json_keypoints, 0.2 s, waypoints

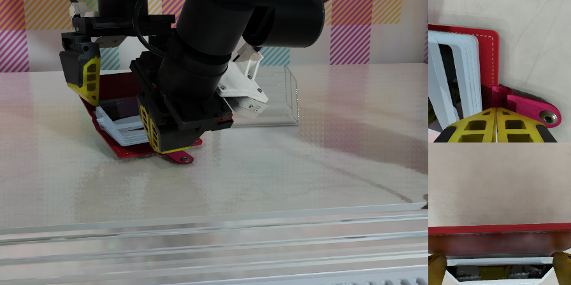R 298 69 54, -6 -2 -100, 44 -90 0, 84. L 207 37 19, 49 27 -83, -74 -38 -56, 0. Camera -373 65 197, 94 -14 -30, -14 -99 0
{"right": {"points": [305.2, 71.4, 173.5, 275.2, 115.5, 54.0, 320.6, 21.6, 53.5]}, "left": {"points": [148.8, 4.5, 118.4, 200.1, 33.6, 13.4, 214.8, 41.1, 24.6]}}

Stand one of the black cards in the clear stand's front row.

{"right": {"points": [313.1, 73.2, 156.1, 286.4, 115.6, 36.3, 331.3, 26.8, 36.2]}, "left": {"points": [148.9, 4.8, 121.1, 198.0, 32.2, 14.7, 212.9, 40.1, 25.4]}}
